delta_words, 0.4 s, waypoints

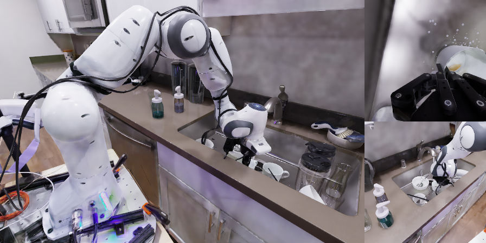R 297 603 650, 3 100 8, 41 -9 91, 6. Camera 468, 0 46 89, 100 1 0

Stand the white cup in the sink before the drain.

R left 3 down 6 near 2 tipaway 0 close 2
